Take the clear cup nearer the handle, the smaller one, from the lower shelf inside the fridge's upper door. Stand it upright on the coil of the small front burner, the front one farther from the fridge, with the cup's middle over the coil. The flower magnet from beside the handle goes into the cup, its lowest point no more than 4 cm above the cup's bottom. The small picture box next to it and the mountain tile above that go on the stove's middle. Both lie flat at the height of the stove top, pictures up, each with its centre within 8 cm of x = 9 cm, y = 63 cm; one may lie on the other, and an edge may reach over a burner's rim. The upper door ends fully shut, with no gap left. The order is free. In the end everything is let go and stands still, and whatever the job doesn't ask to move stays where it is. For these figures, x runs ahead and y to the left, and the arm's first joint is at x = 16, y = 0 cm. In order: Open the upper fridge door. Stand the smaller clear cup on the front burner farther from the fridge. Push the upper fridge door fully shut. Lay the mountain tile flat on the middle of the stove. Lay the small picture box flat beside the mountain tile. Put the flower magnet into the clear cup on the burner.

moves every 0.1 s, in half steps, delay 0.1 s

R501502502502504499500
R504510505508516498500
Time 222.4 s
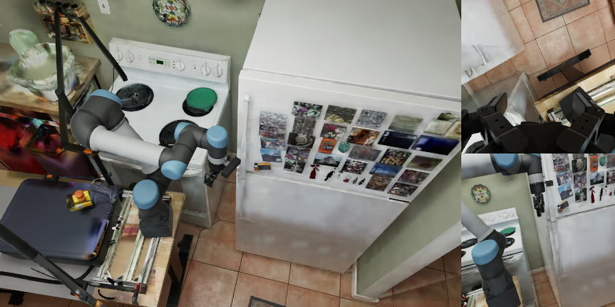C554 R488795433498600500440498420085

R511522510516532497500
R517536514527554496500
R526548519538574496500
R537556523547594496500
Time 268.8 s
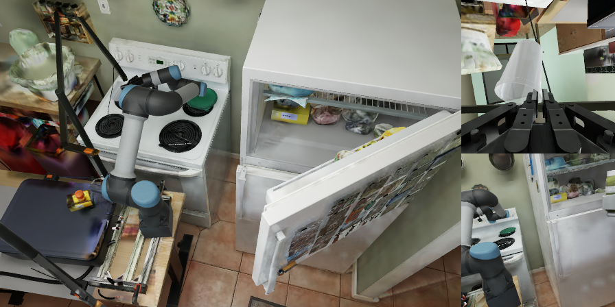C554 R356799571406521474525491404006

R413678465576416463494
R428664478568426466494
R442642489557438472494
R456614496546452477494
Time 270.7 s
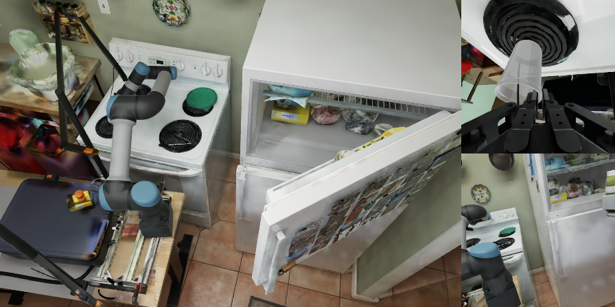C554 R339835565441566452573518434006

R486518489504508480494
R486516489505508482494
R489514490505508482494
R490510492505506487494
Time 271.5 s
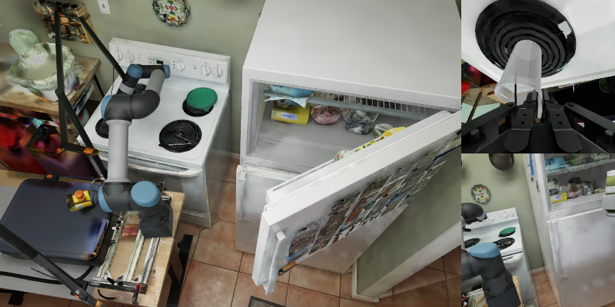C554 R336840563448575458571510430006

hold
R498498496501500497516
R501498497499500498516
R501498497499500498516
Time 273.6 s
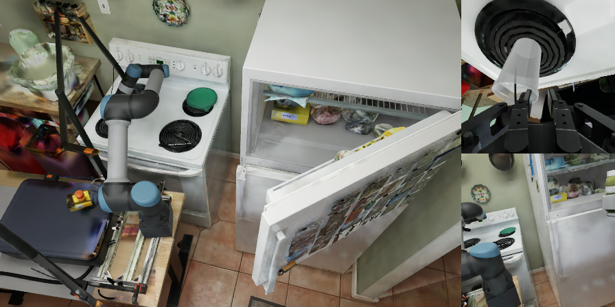C554 R335839563449575458571509430022

R517476514487500515500
R521474517485500516500
R522472519484500518500
R522474519484502518500
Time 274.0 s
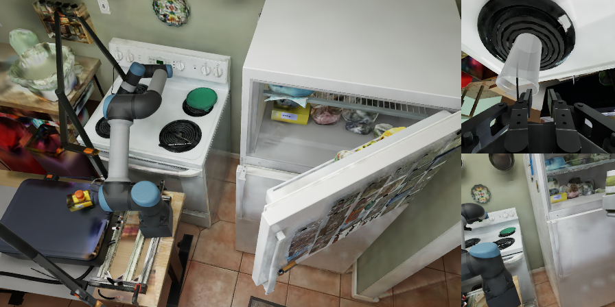C554 R337836564445570455570510430022

R517480514489502514500
R513488509491502509500
R510496507495500504500
R506500504
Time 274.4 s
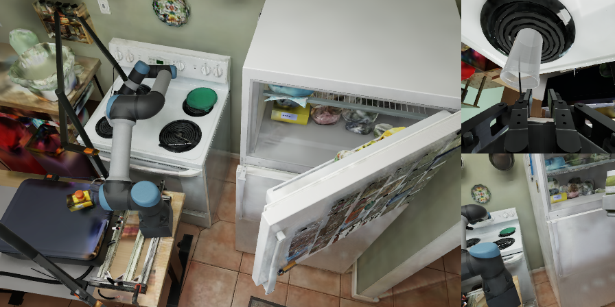C554 R339833565440564452569511429022

R506504504
R505504502
R505506502
R503504503
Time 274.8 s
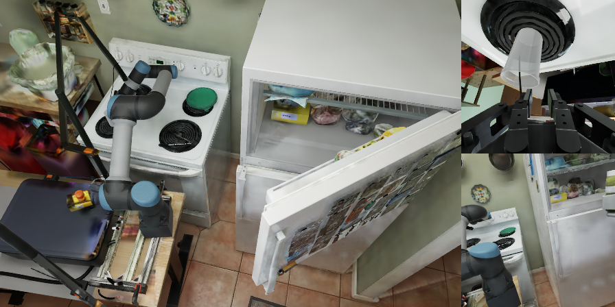C554 R339832566440563451570511429022

R503504501
hold
hold
hold
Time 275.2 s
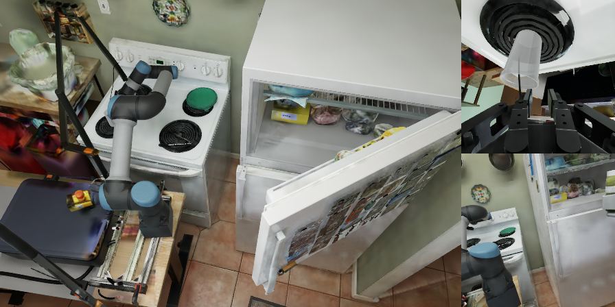C554 R340833566440563451570511429022

hold
R507496501500502500500
R530484504504506500500
R567468507509512500500
R612446508515518500500
R656426503521526497500
R696410491524534495500
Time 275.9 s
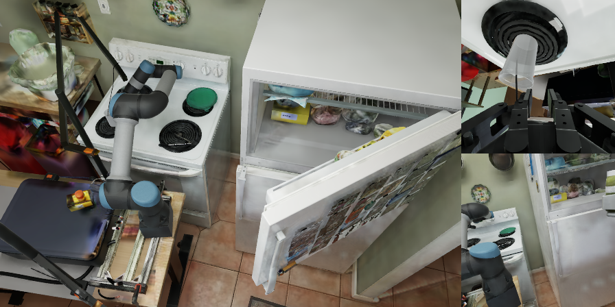C554 R347830567438564455566513426022

R729398472530540493500
R684418470523532494500
R698416447527536492500
R705418419530542488500
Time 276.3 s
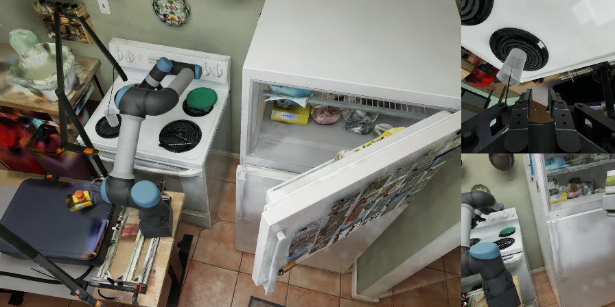C554 R371820565434570471556519419022

R719416388535548484500
R672434401526540486500
R670442376527542483500
R657452353528546479500
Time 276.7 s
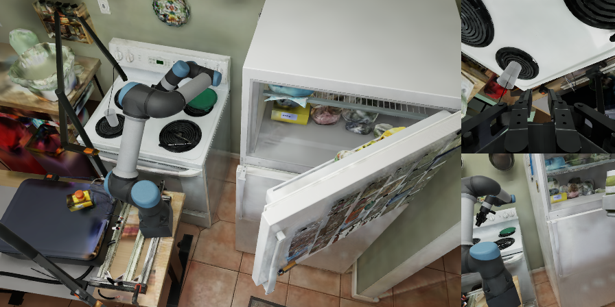C554 R395811555435575492542527413022

R649462326530552473500
R634478307531556471500
R606496300529556467500
R577516304526556466500
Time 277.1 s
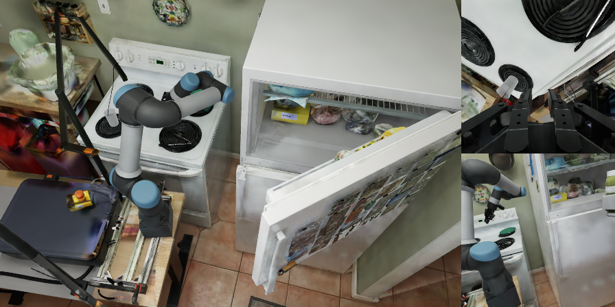C554 R412806539441580510529533410022

R549534319522554466500
R528548340518550467500
R510556363513544470500
R499558388510538473500
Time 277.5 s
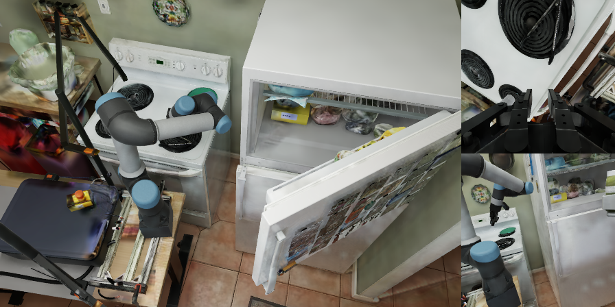C554 R422808514459585533511540409022

R494552415507530477500
R492542440503522483500
R492528464502514490500
R495516480501508493500
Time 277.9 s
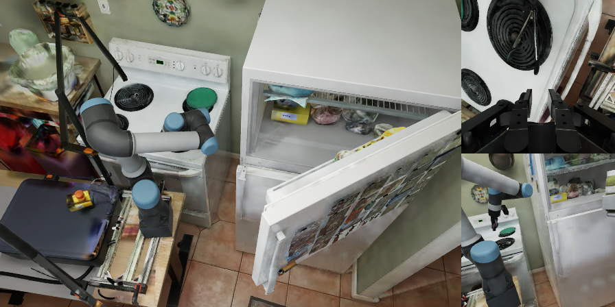C554 R422815503473587540503542409022

R495508489
R497504495
R497502497
hold
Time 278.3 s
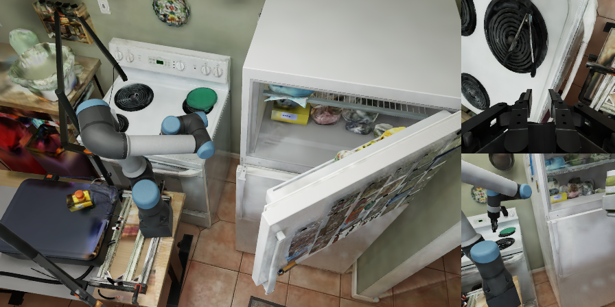C554 R422816501475588541501543410022

hold
hold
R502500499501502502500
R512498497499506507500
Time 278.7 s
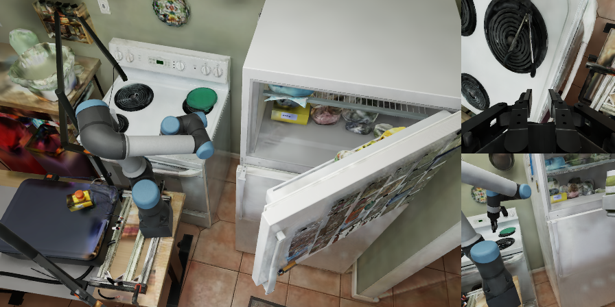C554 R422816501476588541501543410022

R526494495498512514500
R543490489496520524500
R562484482495530533500
R586476476495538542500
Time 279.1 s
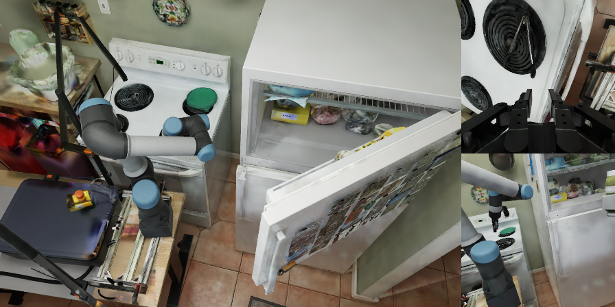C554 R424816500474587542495542409022

R606468467497546552500
R628460457500554562500
R646450444505562568500
R665442429510570575500
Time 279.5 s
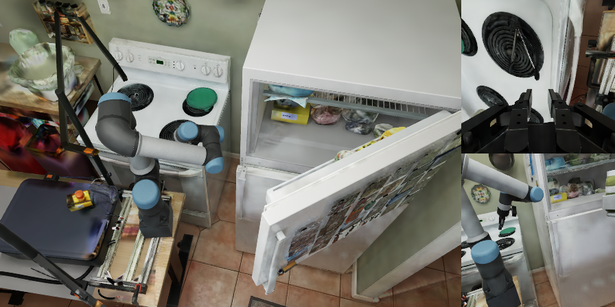C554 R433813497466583545475538411022

R684436407518576578500
R699430382526582581500
R712426352533586582500
R666442378529568564500
